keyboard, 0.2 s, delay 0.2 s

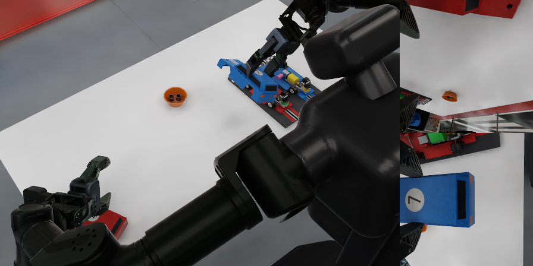R 152 1014 1025, -52 85 -12, -72 -51 -47, 64. L -242 1059 699, 29 57 77, 4 -81 58, 84. Camera 1170, -1 78 62, 100 1 0

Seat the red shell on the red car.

R> d23 f6 w19 i3 q1 l4 x12 L> a10 f4 s11 k4 e1 j2 x1
